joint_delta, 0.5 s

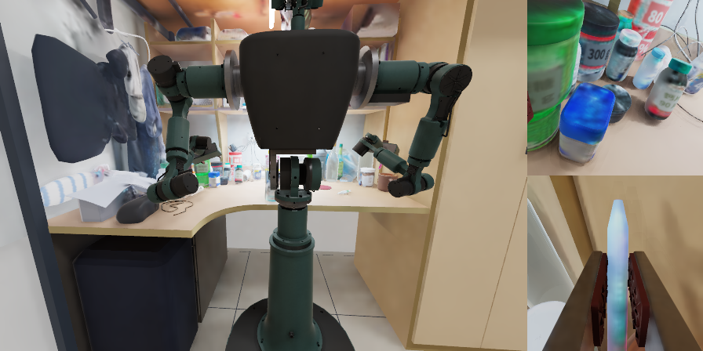R joints 109 -89 69 98 -53 -78 -115, 490 -542 198, 70 -63 -34, -69 -71 -12, 9. L joints -56 -98 112 -149 24 49 -23, 405 407 173, 93 -2 -36, 11 -94 33, 86. Camera -646 57 304, 98 6 -20, 6 -100 0

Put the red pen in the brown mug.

R402481534512379627487491 L502502496503496496499500
